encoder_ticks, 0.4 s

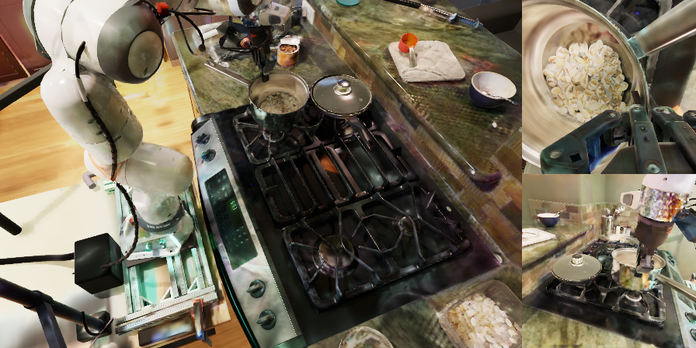R joints 55 -11 -15 -128 -16 113 37, 396 263 178, 5 -20 -98, -17 96 -21, 8. Camera 122 -515 840, 18 54 -82, 95 -32 0
2672,1921,1877,593,1868,3338,2464,8

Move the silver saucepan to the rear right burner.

2664,1866,1878,651,1868,3224,2423,0
